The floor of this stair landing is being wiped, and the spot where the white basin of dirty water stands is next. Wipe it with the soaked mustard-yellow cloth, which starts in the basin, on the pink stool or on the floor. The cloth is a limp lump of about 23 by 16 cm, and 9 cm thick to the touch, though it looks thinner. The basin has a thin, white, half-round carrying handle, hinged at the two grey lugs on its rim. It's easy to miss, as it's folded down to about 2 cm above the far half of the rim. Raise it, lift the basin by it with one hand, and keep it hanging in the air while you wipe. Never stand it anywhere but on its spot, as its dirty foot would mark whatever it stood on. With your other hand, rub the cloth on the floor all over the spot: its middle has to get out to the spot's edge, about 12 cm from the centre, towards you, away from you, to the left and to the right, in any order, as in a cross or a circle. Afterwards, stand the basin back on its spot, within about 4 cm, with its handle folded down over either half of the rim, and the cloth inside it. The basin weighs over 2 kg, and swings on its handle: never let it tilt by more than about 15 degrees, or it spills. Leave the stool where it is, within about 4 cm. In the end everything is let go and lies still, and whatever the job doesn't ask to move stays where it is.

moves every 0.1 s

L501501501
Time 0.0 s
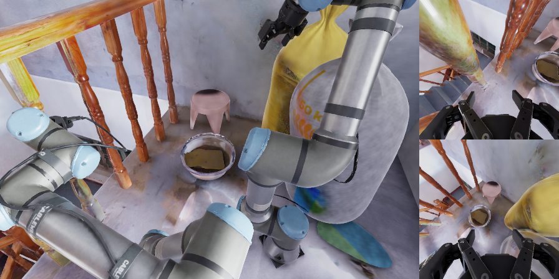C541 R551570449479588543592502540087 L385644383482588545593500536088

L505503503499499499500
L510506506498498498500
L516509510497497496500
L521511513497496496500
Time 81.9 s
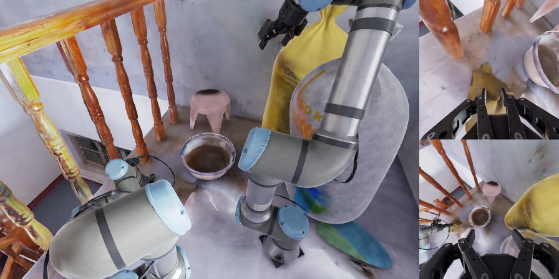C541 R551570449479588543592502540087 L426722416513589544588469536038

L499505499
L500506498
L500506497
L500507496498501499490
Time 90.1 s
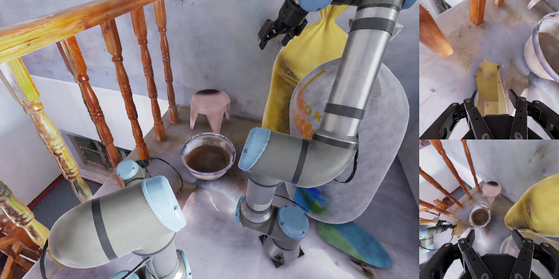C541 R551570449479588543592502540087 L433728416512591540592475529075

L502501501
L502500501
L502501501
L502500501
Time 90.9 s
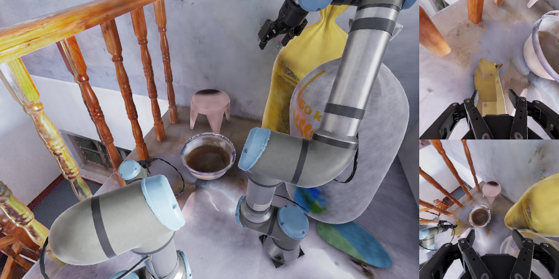C541 R551570449479588543592502540087 L435729416512591539592475529075

L502498502
L502499502
L502498502
L502499502
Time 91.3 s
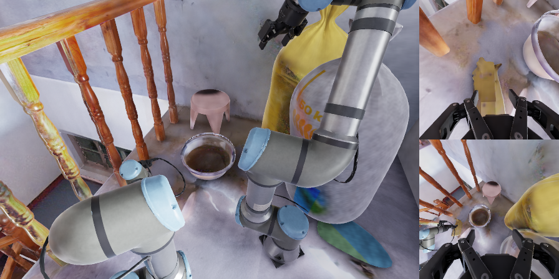C541 R551570449479588543592502540087 L436729417512591539592475529075

L502499502
L502499503
L502498503
L502498503
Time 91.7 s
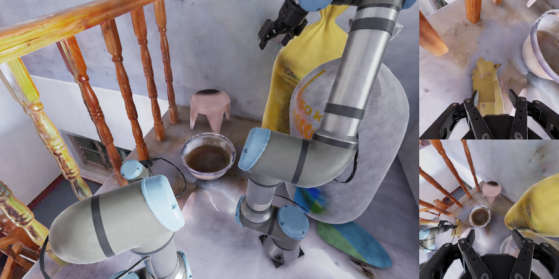C541 R551570449479588543592502540087 L437729417512591539592475529075

L502498502
L502499502
L502499502
L501499502
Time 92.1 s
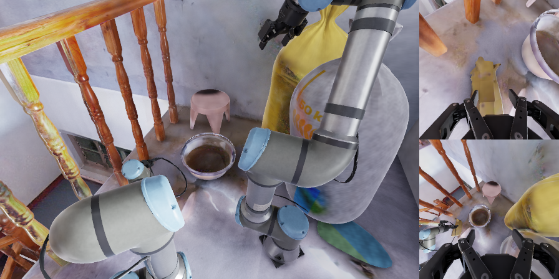C541 R551570449479588543592502540087 L437729417512591539592475529075

L502498502
L502498503
L502498503
L502499503
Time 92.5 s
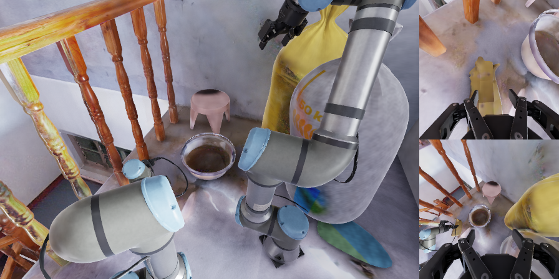C541 R551570449479588543592502540087 L438729418512591539592475529075

L502499502
L502499502
L502498502
L502498503
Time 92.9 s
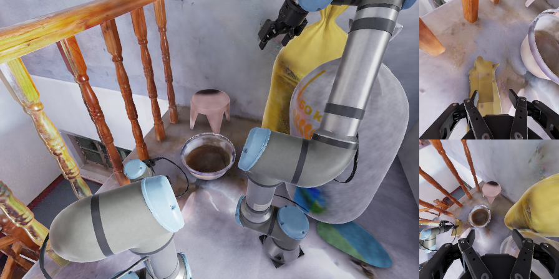C541 R551570449479588543592502540087 L439729418512591539592475529075

L502498503
L502499503
L503499502
L503499502
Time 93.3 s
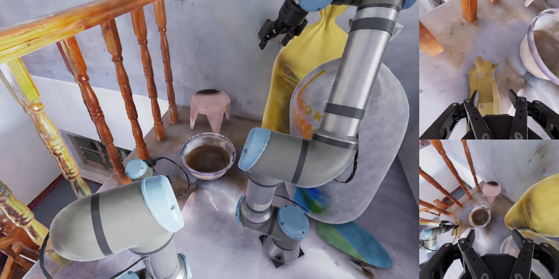C541 R551570449479588543592502540087 L440729418512591539592475529075

L502498502
L502498503
L502498503
L502499502
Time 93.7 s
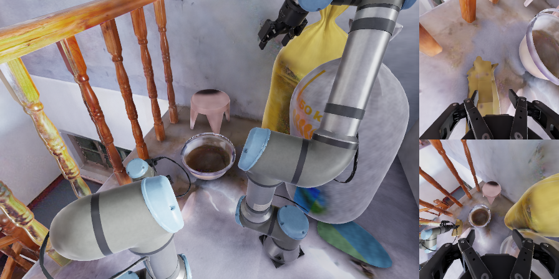C541 R551570449479588543592502540087 L441729418512591539592475529075

L500499502
L500499501
L499499501
L499498501
L500498501
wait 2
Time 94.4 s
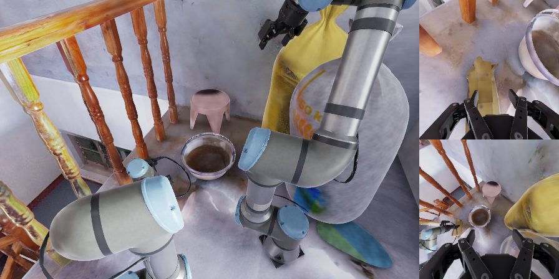C541 R551570449479588543592502540087 L441729419512591540592475529075

hold
hold
L498501498499499503487
L497503496498498506487
L497503495497498508488
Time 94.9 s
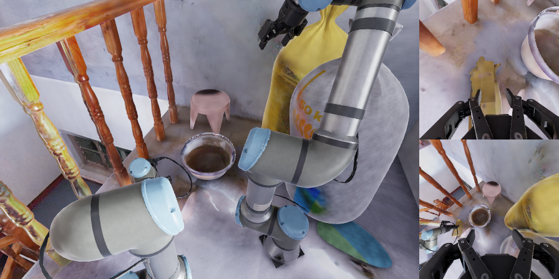C541 R551570449479588543592502540087 L440729418507592538593480531061

L498503495498498508500
L498503495498499507500
L498504495498499506489
L499504495498499504489
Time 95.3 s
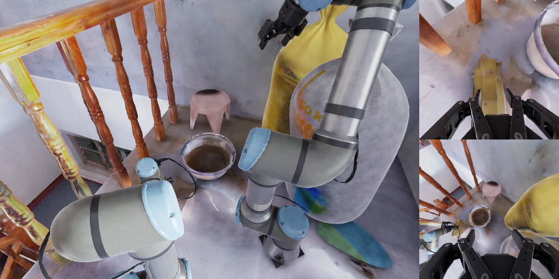C541 R551570449479588543592502540087 L440730416498593536594489533056

L499504496498499504490
L499503497498499503500
L499504497498499503500
L499503498499499503500
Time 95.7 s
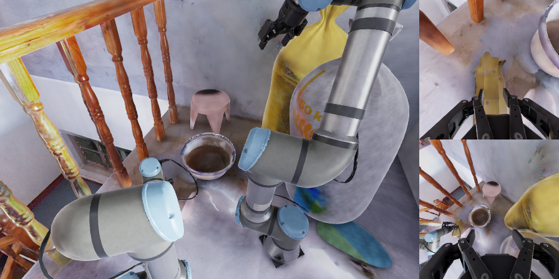C541 R551570449479588543592502540087 L439730415494594534594494534050

L499503497499499503500
L499503497499499503500
L499503496498499503500
L500503497498499503500
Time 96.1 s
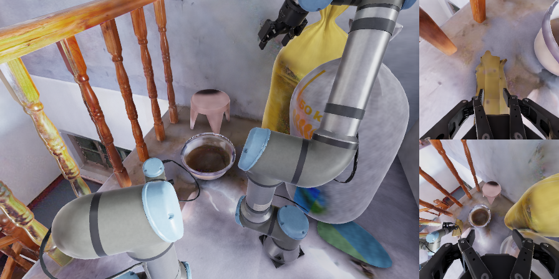C541 R551570449479588543592502540087 L438731414490594533594498535050

L500503497498499503500
L500503499
L500504499
L500503500
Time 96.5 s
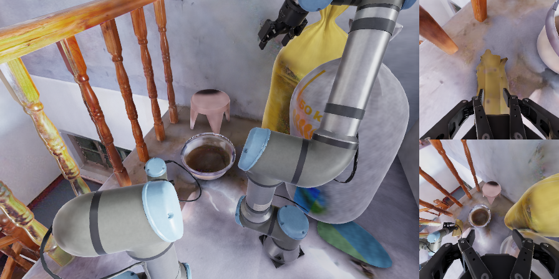C541 R551570449479588543592502540087 L438732414487594532593500536050

L500504500
L500503499500500500460
L500503499500500500460
L501502498500500499460
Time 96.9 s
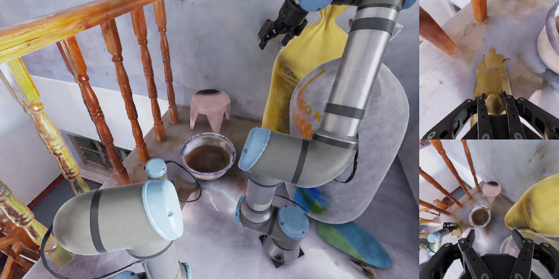C541 R551570449479588543592502540087 L438732414487594533593500536036

L501502498500500499464
L501502498500500500464
L500501499500501500464
hold
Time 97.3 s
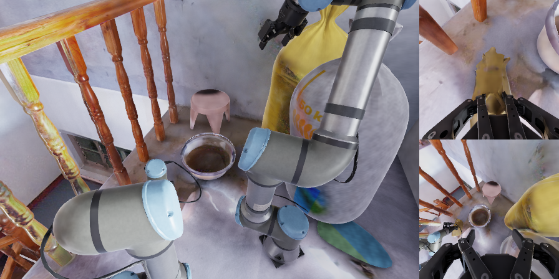C541 R551570449479588543592502540087 L438732414488594533593500535036

hold
hold
hold
hold
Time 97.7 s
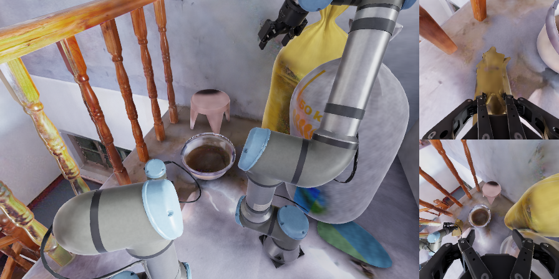C541 R551570449479588543592502540087 L438733414488594533594500535036

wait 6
R499504503499499499500
R495516511497497498500
R488534523494493495500
R478553532491489492500
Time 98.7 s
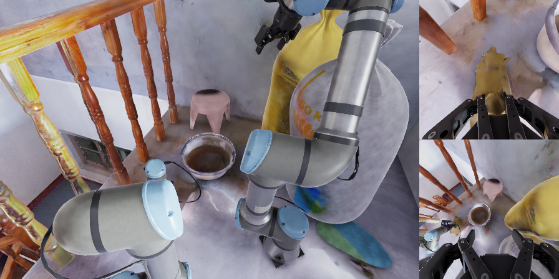C541 R548578455481590538589500545087 L438733414488594533594499535036

R466568537489486489500
R452580536489485487500
R440587531491484485500
R432589521493483484500
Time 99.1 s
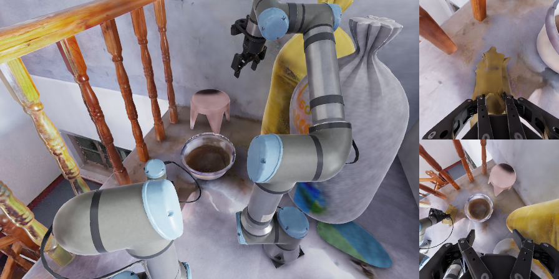C541 R530607467491597523578492562087 L438732414488594533594499535036

R431585510495484484500
R437575501497486485500
R449560496499489488500
R467538495499493493500
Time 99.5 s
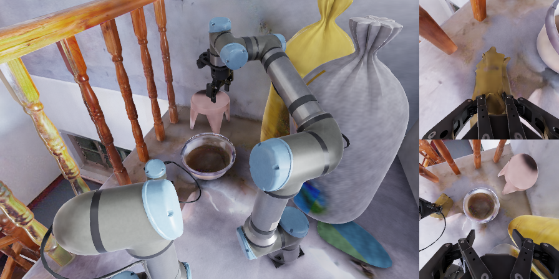C541 R508633468505598519564482575087 L438732414488594533594499535036

R486517497500497497500
R497504500
hold
hold
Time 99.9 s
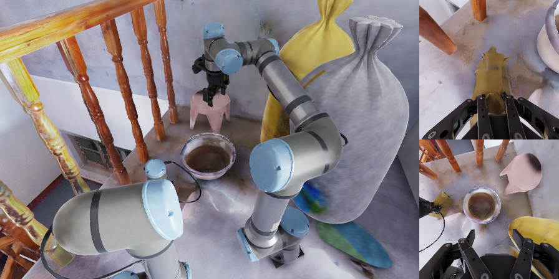C541 R506635467506598519563481576087 L438732414488594533594499535036

hold
R498505505
R496519518500497500500
R493541536499493499500
R492563552499489498500
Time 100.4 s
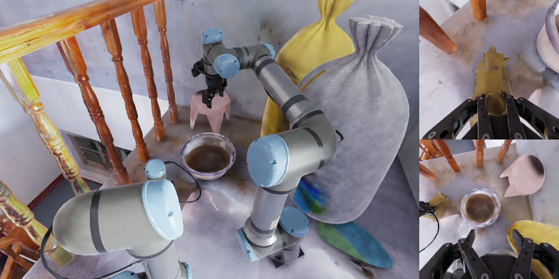C541 R504644476505598520558481579087 L438732414488594533594499535036

R493581561499488497500
R495594562499487497500
R499601558498486497500
R502602550498485497500
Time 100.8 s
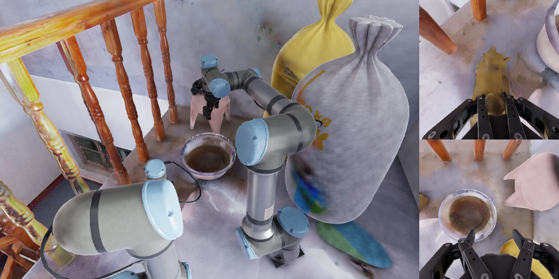C541 R503678498506598519543480588087 L438732414488594533594499535036

R505597540499486497500
R506585530499488498500
R507567520499491498500
R505543511499494499500
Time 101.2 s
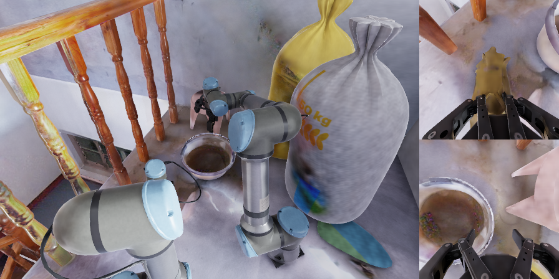C541 R504707508505598519529480593087 L438732414488594533594499535036

R503520504
R502506501
hold
hold
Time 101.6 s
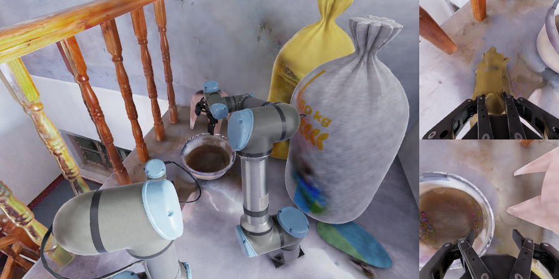C541 R505710509505598519528480594087 L438732414488594533594499535036

hold
hold
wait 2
R500505501500500500469
R500509502500500500469
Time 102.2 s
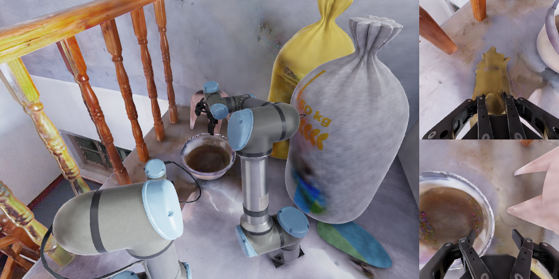C541 R505711509505598519528480594078 L438732414488594533594499535036

R500511502500500500471
R500510502500500500487
R501509502
R501508502
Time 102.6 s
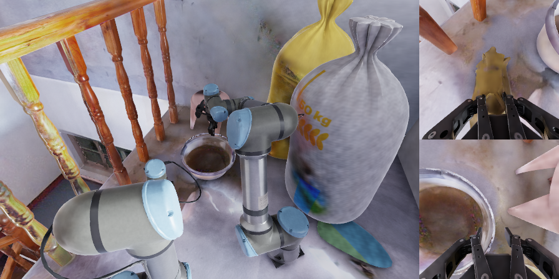C541 R505714510505598519528480594056 L438732414488594533594499535036

R500506501
R500506501500500500478
R500506501500500500478
R500506501500500500480
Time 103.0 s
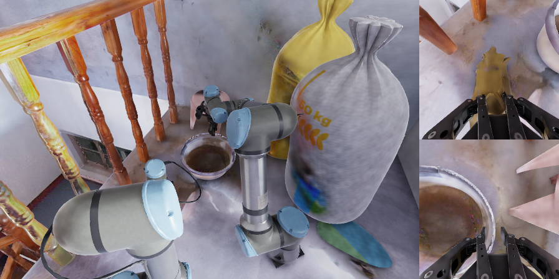C541 R505717510505598519528480594036 L438732414488594533594499535035

R500505501
R500504501
R500504501
R500504501
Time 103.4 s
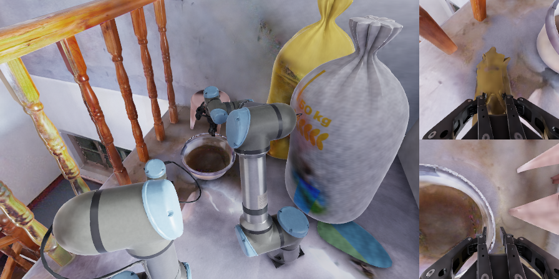C541 R505718510505598519528480594034 L438732414488594533594499535035

R500503500
R500503500
R500503500
R500503501
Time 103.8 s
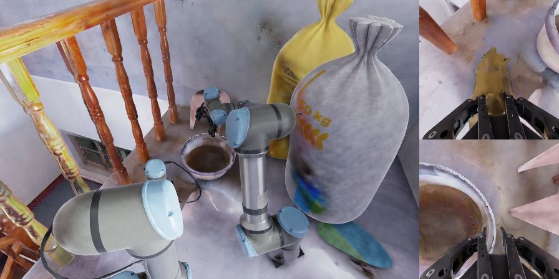C541 R505719511505598519528480594034 L438732414488594533594499535035

R500502501
R500502501
R500502501
R500503501
